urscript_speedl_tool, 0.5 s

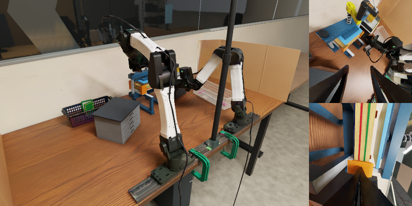R 54 485 1182, -78 21 59, -17 -98 13, 0. L -50 325 991, 34 71 61, 93 -36 -10, 50. Camera 646, 0 47 88, 100 1 0

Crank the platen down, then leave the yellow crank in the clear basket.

speedl(in_tool([-0.001, 0.018, -0.135, 0.10, -0.01, 0.09]), a=5) # right
rq_move(255) # right
speedl(in_tool([-0.028, -0.025, 0.070, 0.43, 0.32, -0.03]), a=5) # left
rq_move(116) # left
